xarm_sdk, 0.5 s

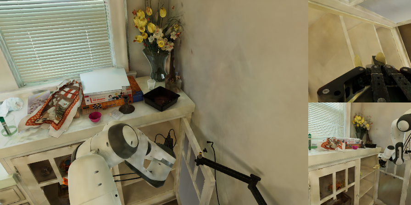R 503 -480 -230, 32 -51 -80, -67 48 -57, 3. Camera -123 -2 718, 67 -46 -58, -57 -82 0
arm.set_servo_cartesian([502.8, -479.9, -229.5, -144.6, -11.0, -133.4])
arm.set_gripper_position(33)

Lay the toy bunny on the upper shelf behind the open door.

arm.set_servo_cartesian([547.8, -496.0, -288.5, -139.0, -10.9, -135.5])
arm.set_gripper_position(0)
